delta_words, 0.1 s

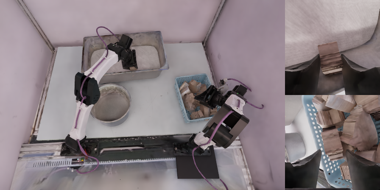R 333 862 420, -47 62 63, 70 70 -16, 54. L -53 851 641, 30 86 42, 94 -33 1, 41. Camera 966, 1 89 46, 100 -1 0

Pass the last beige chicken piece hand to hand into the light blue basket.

R left 8 up 46 near 6 tipaway 1 ccw 2 open 1 L right 8 up 37 away 2 ccw 1 tipright 7 close 10
